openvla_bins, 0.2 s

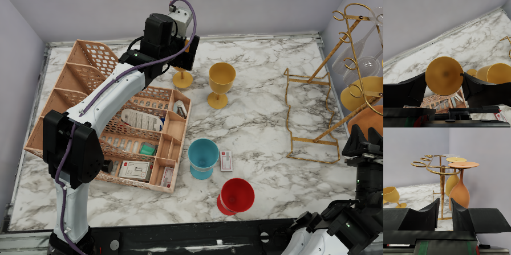R 405 9 572, 21 -95 22, 97 19 -12, 28. L -35 -243 788, 38 -51 77, 90 40 -18, 84. Camera 797, -1 -40 -92

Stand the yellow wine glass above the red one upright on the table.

128 128 128 128 128 128 84 127 128 129 128 128 128 126
